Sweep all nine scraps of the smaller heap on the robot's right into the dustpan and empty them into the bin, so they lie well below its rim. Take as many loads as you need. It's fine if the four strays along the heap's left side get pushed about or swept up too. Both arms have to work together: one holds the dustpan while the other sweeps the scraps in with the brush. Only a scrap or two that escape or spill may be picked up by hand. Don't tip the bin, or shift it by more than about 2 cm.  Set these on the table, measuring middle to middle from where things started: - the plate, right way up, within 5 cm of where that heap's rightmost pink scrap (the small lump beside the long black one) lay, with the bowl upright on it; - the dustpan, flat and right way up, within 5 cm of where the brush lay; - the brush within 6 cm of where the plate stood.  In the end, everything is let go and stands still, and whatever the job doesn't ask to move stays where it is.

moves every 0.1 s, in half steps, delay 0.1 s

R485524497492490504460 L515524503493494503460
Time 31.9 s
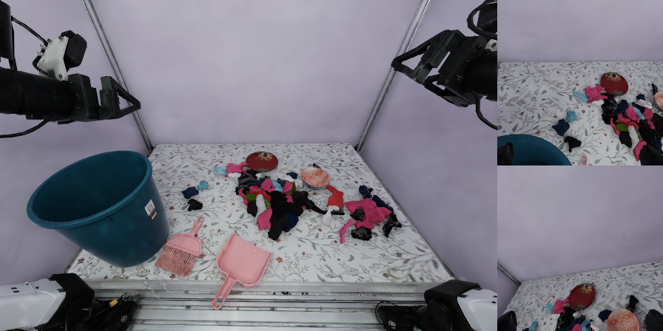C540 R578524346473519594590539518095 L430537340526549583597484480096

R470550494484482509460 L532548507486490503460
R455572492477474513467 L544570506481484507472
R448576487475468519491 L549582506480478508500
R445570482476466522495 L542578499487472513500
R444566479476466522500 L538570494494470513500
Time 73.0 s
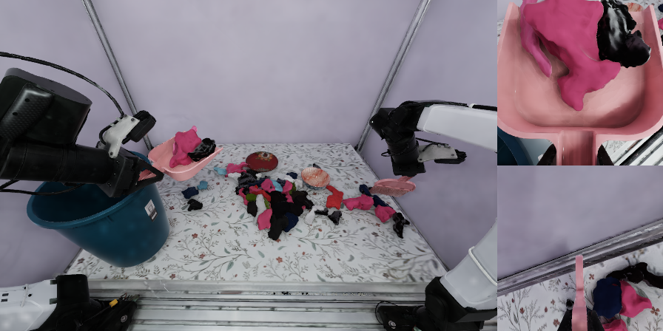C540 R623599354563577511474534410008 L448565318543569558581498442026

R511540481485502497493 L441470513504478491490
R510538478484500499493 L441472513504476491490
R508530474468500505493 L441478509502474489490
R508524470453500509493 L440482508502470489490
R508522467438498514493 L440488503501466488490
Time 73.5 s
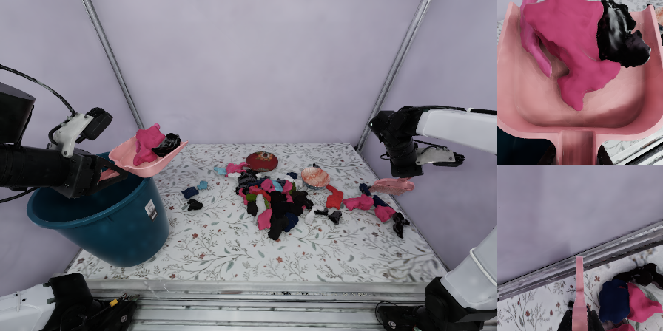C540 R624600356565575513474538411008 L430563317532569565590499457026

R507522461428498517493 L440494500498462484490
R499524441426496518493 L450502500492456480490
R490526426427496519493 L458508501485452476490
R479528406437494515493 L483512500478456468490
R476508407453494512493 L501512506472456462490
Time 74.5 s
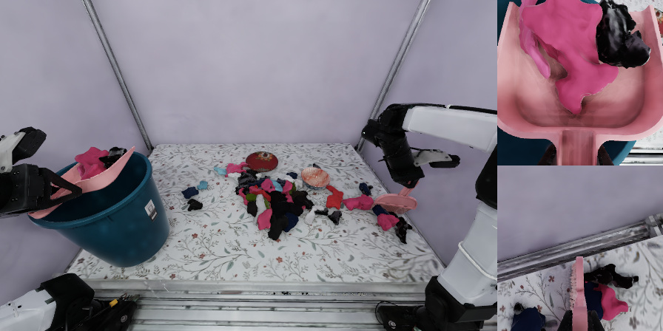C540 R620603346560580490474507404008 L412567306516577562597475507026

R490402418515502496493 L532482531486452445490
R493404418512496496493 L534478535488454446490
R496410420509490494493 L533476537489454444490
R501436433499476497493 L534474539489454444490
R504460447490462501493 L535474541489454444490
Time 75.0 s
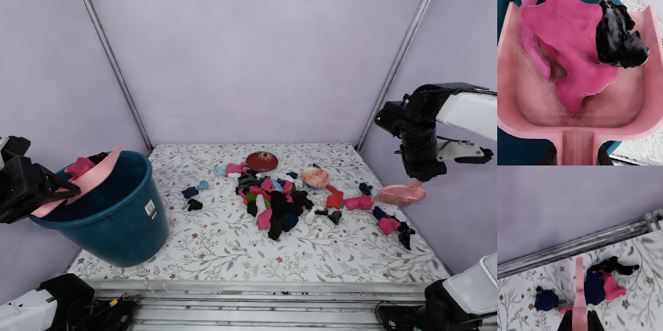C540 R616587338558581507476525406008 L413566305518578560583455534026

R506484458483450500493 L540472541490456443490
R503496473479442503493 L540470544490456443490
R498500484482438502493 L539468546489456442490
R496498492483434503493 L538464547491456441490
R493498496487434498493 L537464549491458441490
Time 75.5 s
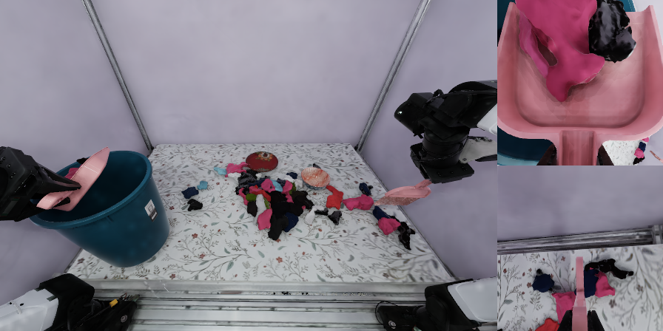C540 R615583333554582522502524403008 L414564306521578559557441557026

R492494497489434495493 L538464552493458442490
R491492499491434492493 L538460554494458441490
R491492499492434490493 L539458557496460442490
R489492498492434487493 L535462555499470451490
R488492497492434487493 L532466553503482463490
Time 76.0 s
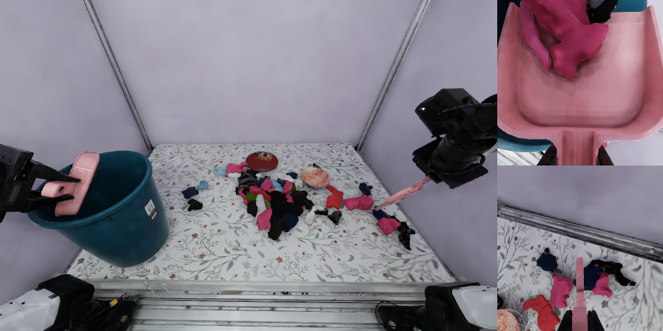C540 R614582333545580539536523410008 L415562307525576560525435572026

R484492494490432486493 L530468552505492475490
R483494493490434486493 L529470551508496481490
R480494491488432485493 L527470549508498484490
R476496489488432485493 L527472549508498484490
R474498485487432487493 L525474546509500487490
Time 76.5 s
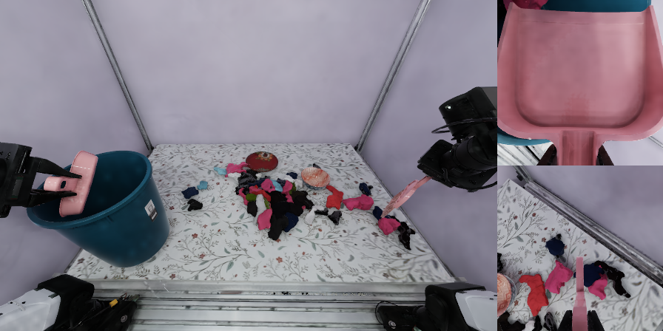C540 R612580332535578552567518428008 L416561308527575560515435575026

R472500481486432486493 L520478535509502489490
R468502476485432487493 L512480522512502493490
R464504471482432488493 L505482511511500495490
R463508465481436489493 L501488503508500498490
R465510462480442491493 L498494499
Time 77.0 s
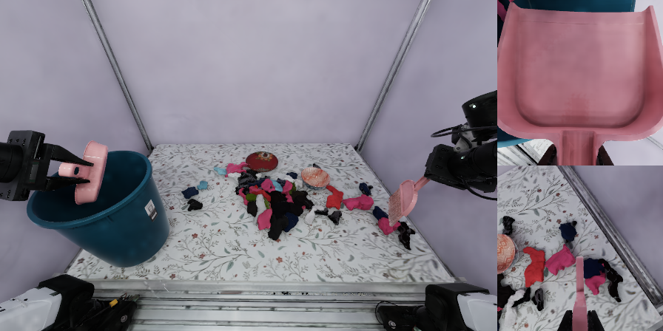C540 R608578330522578558588509454008 L419559314531572562512432573026

R468510462480450494493 L498498496
R473508465482456495493 L498502496
R476506467485462497493 L497504498
R480502469487466498493 L496504499
R480496469491470499493 L496504499
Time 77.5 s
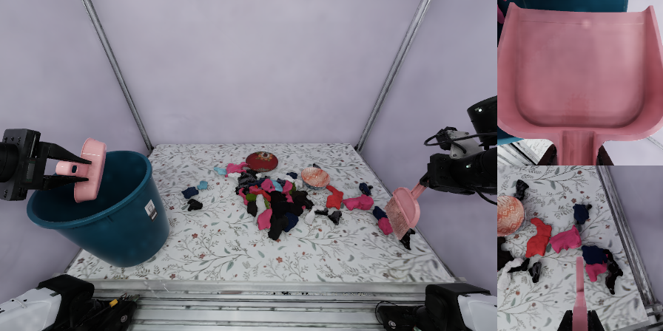C540 R604580325512583555597502476008 L419558313532570564511430571026

R480494469491470499493 L498504499
R482492473493474500493 L498504499
R486492478494480501493 L499504497
R490490483496486502493 L498504499
R492488487498490503493 L499504497
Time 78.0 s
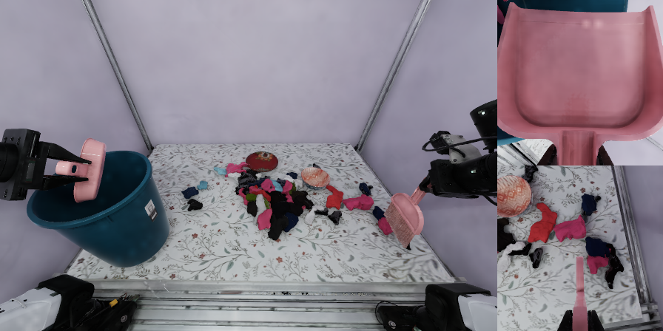C540 R602581323507585553599500487008 L419558313532570564511430571026

R493488488499490502493 L499504497
R493486488501492503493 L499504497
R494488491501494503493 L498504499
R496494492
R498498496
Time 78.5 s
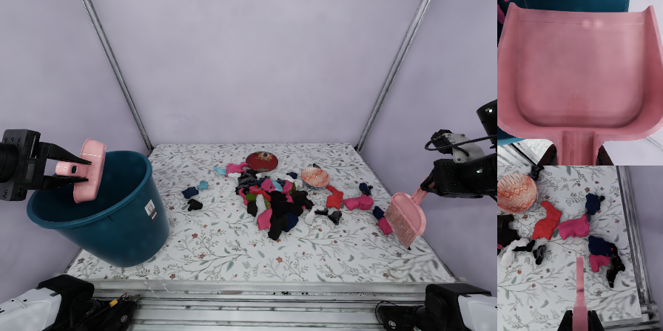C540 R602579321505585553600501490008 L419558313532570564511431571026

hold
hold
hold
hold
hold
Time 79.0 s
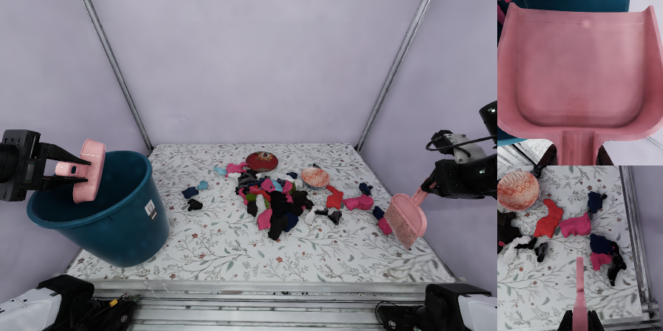C540 R601579321504585552600501491008 L419558313531571563511431571026

hold
L502500501505512511490
L502500504512522522490
L503498507518532531490
L503496509522536536490
L504496512524540540490
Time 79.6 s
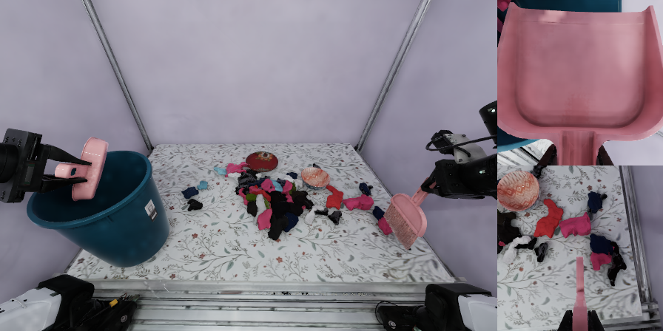C540 R601579321504585552600501491008 L419558313531571563523430567026

L506496513525540541490
L506494516528540541490
L505494518528540541490
L504494519530540542490
L505492518530542542490
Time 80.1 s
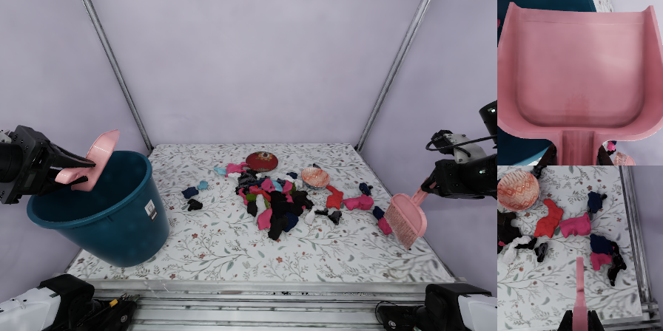C540 R601579321504585552600501491008 L420558314531571564553432550026

L509492518530542542490
L512492518531544540490
L514494519531544540490
L514494519528542541490
L518494519528544541490
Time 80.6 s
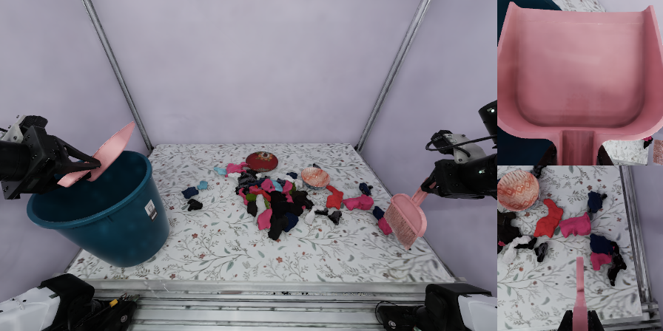C540 R601579321504585552600501491008 L421558315531569565578442524026

L522494522526544539490
L525498524524544540490
L529502525522544539490
L537506525520546538490
L539508524520546535490
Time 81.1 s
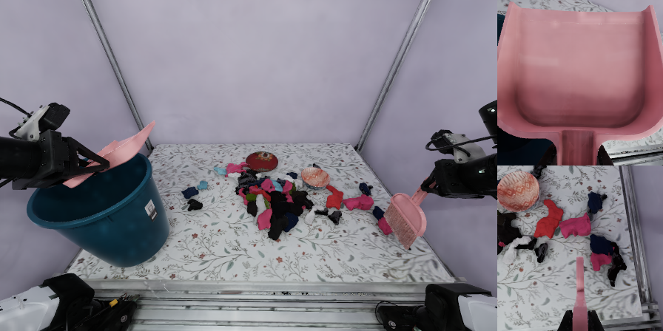C540 R601579321504585553600501491007 L425559317533570564592461495026

L547510524520548535490
L554510524519548532490
L565514522518550531490
L572518522517550528490
L581524519512550525490
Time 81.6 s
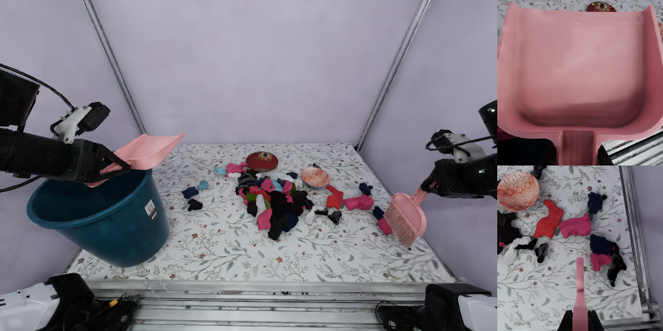C540 R601579321504585553600501491007 L434562319537573557592481464026

L588526516510546521490
L593528512507542519490
L595528509504538515490
L592526504502532511490
L590526503502528508490
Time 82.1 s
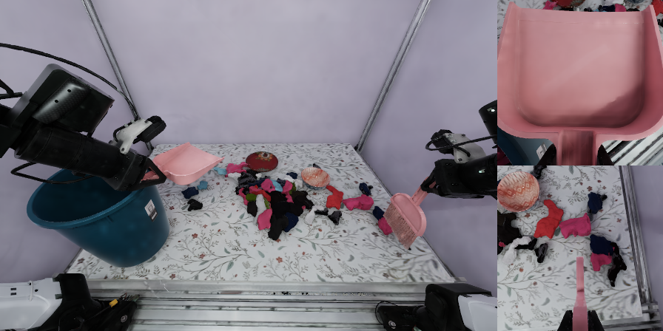C540 R601579321504585553600501491007 L451570320540580544579494439026

L591522501503524507490
L595518499502522504490
L596512497504520501490
L596510497504518498490
R524504511502496494493 L595508494504516498490
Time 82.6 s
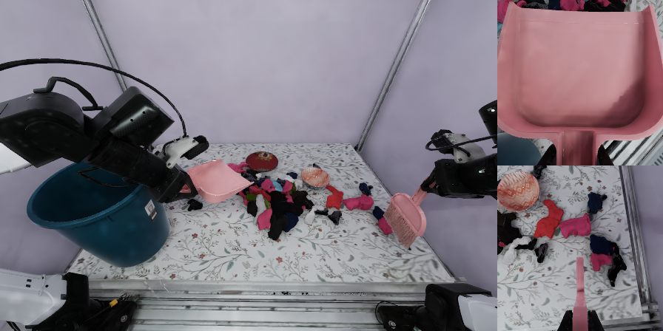C540 R601579321504585553600501491007 L466579318539586532568497427026

R549506523504490491493 L597510493504514498490
R571508534506486484493 L599510492504512498490
R573514539505476482493 L599514489503510495490
R563518542505468482493 L597514488503506495490
R560522543503464481493 L595514487503504495490
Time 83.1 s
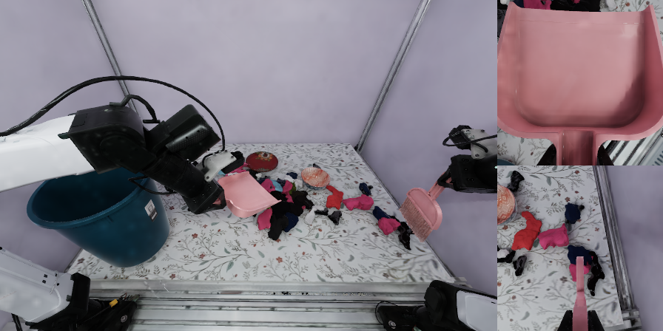C540 R614579325511583555599496487007 L483587315538589526558499419026

R558526543503462481493 L597514485504502493490
R558528543505464479493 L597514485503502492490
R533548537504466476493 L595516484503500492490
R512564529505470472493 L596516483504500491490
R483576518505476472493 L595518480504498491490
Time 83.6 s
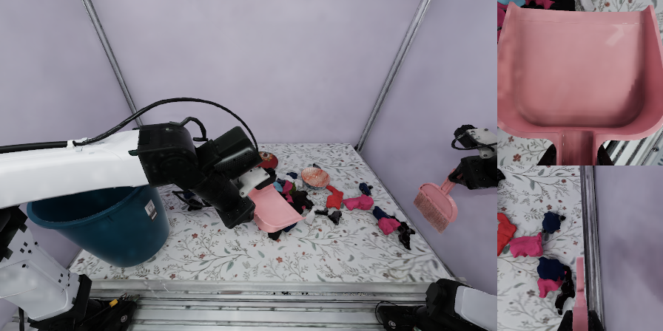C540 R627583332513581558599485499008 L499594312537590523552500415026

R471570512507482468493 L595520477505498489490
R478550507509490472493 L597518478505498489490
R494538506507496478493 L595518480505496489490
R508534506503502488493 L597518478506496487490
R507538504503502492493 L595520477504496486490
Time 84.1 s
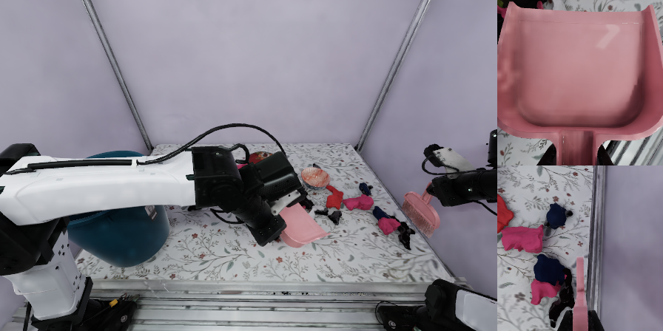C540 R623595333517577561596473508008 L514603307537590522549501413026

R502542501 L594520474506496484490
R498544499 L594520474506496484490
R498540499 L594520474507494483490
R497540501 L596520473507494483490
R497530501 L596522473507494483490
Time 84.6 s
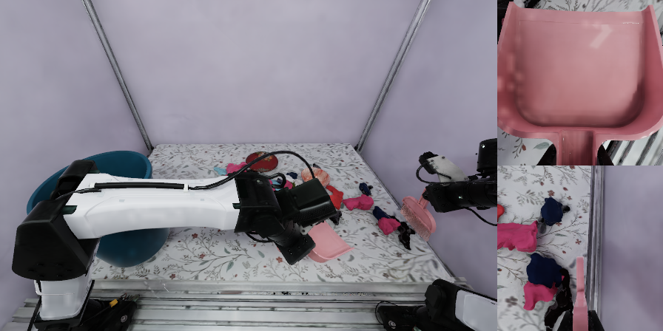C540 R624601333519577561595471507008 L529611302540589523546502411026

R497522498 L596522473505494482490
R498508489500488507493 L585532478503494485490
R497504479498478518493 L574542482499494490490
R496502471494468527493 L557556490497492498490
R484500470492460530493 L543560497495492504490
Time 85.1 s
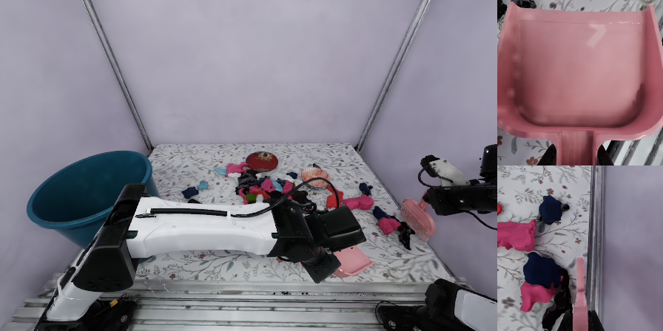C540 R626603332516577562596474507007 L543622299543587523545501411026

R466498482494458527493 L525544495494492506490
R446504480494458530493 L512536493494494506490
R432504476494458530493 L504528493495494504490
R441502477495466525493 L506516492494494501490
R442502478493484529493 L506514492496494499490
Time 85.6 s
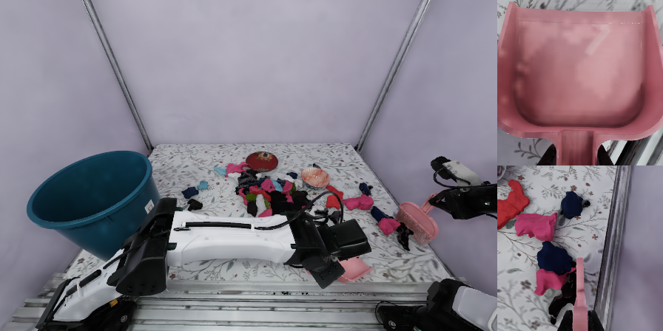C540 R625602329496580560597488523007 L547632299538590522546503411026

R441502480493496532493 L506512492495494497490
R445504482493502532493 L506508492495494497490
R448500484495504525493 L506508492495494497490
R448500487497504519493 L504512491495494497490
R450498485500504514493 L504514491497494498490
